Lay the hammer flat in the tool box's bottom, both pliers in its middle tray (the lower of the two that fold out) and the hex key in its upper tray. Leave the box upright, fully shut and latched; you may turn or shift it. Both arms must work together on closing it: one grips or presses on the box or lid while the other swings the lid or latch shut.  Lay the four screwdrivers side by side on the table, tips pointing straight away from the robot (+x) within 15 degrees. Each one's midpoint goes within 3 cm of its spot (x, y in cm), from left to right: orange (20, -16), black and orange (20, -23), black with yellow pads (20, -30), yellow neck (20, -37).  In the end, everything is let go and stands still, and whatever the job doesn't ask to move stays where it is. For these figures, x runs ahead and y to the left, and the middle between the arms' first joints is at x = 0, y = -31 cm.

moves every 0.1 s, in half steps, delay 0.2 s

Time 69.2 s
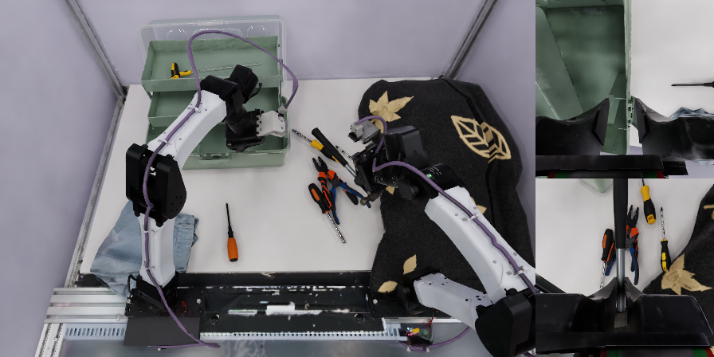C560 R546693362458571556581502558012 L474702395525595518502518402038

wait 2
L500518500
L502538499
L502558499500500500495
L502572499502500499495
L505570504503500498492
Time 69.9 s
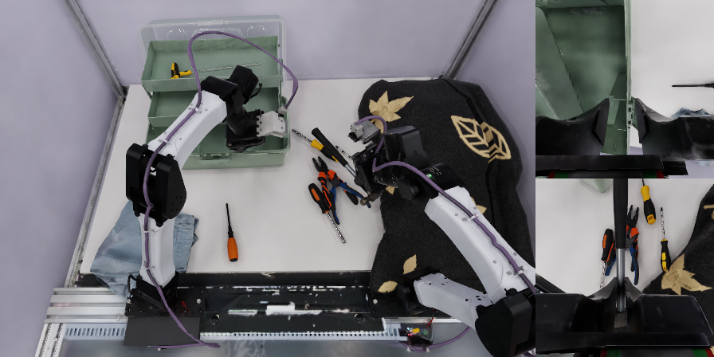C560 R546693362458571556581502558012 L473704395524595517502517402038

L507566510508500497495
L509542513508500497500
L508524511508500497500
L507510510505500497500
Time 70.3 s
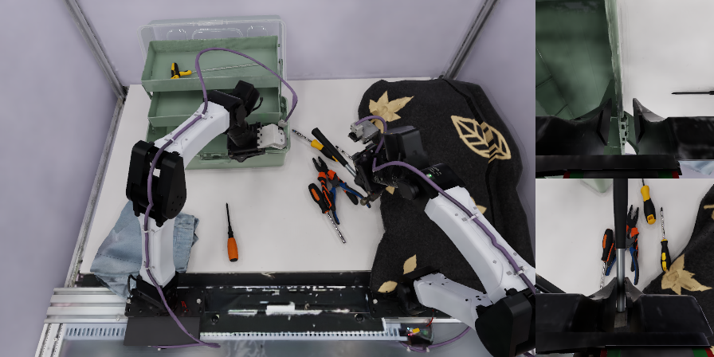C560 R546693362458571556581502558012 L473715393523596515502515401031

L505510504
L503512500502500499469
L502512499502500499469
L502510499502500499482
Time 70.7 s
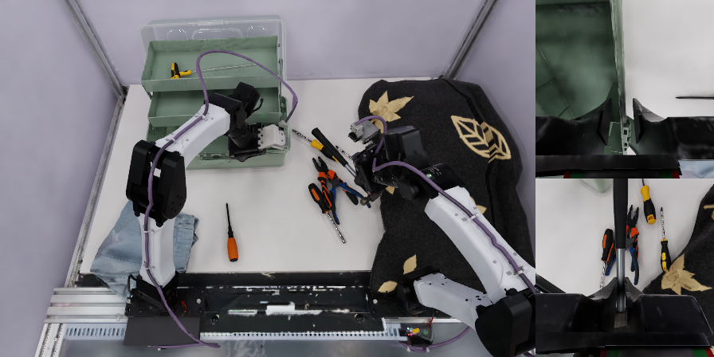C560 R546693362458571556581502558012 L474715395524595517502518402024

L501510502503500500492
L501510502503502500492
L500510500503502500492
L503506483
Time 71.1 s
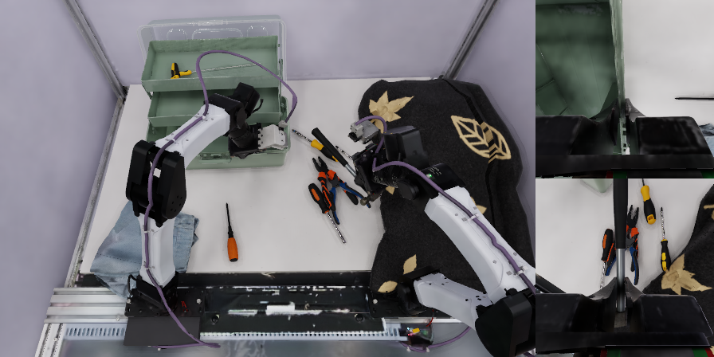C560 R546693362458571556581502558012 L474716394525595517503517402009

L505502465
L506500447
L503498432498504504491
L505496423496504505491
L507496419495504506491
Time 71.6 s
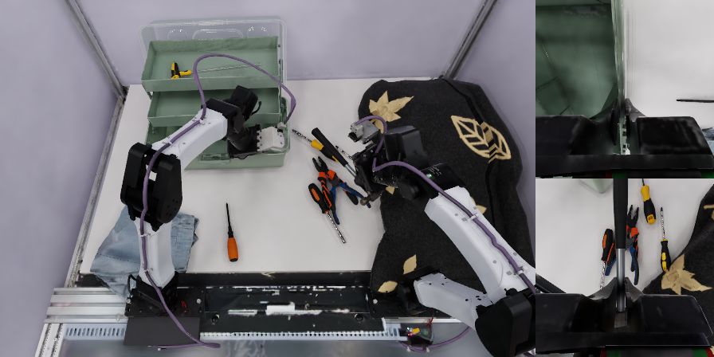C560 R546693362458571556581502558012 L474716393526594522503522402009

L507496424493502505491
L507496429493502505491
L508496438492502503491
L509498440493504500491
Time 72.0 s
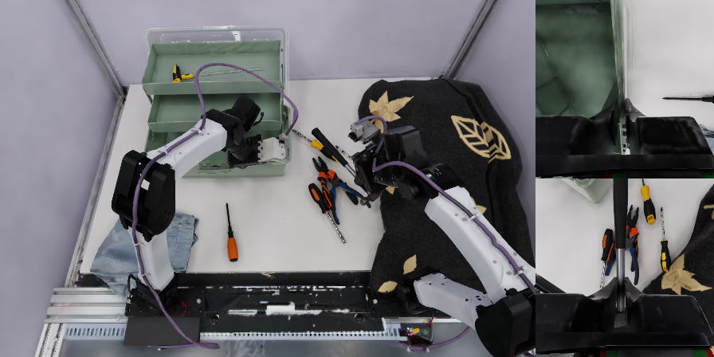C560 R546693362458571556581502558012 L474716385525594521501521402009

L507498451494504502491
L506498459494504502491
L505496469496504501491
L503496473496504501491
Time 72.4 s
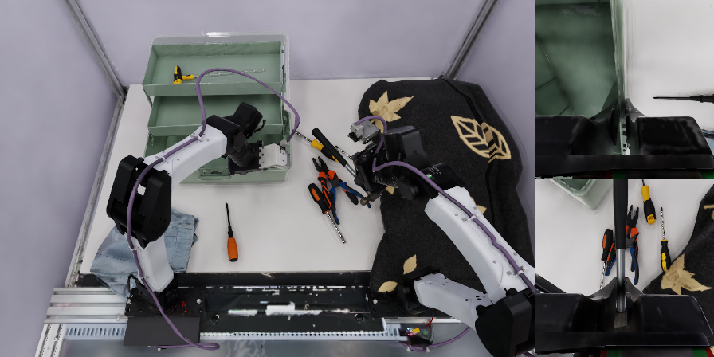C560 R546693362458571556581502558012 L475716380525595520501520402009

L504496478
L502496479
L502496482
L502496486
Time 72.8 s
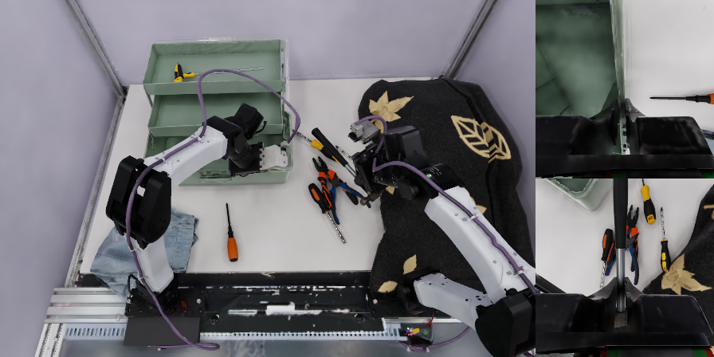C560 R546693362458571556581502558012 L475716379525595519501519402009

L503496490
L501496492
L503496493
L503496493
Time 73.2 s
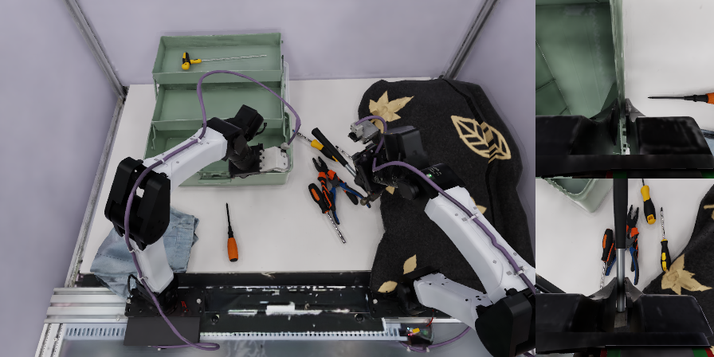C560 R546693362458571556581502558012 L475716378525595519501519402009

L502496496
L503496498
L501498502
L500498507502498499492
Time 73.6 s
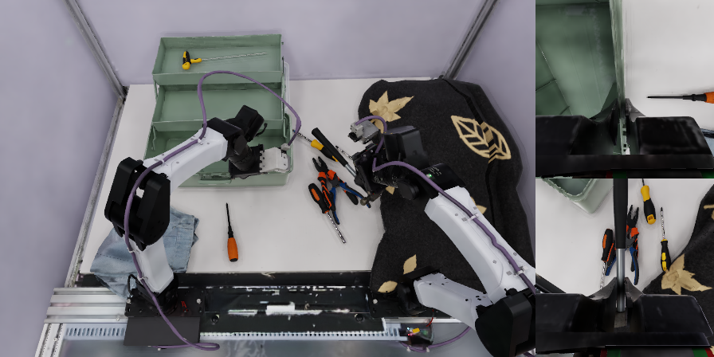C560 R546693362458571556581502558012 L475716377525595518500518402009

L500498507502498499528
L500498507502498499528
L508454519508498494525
L510410539516496491500
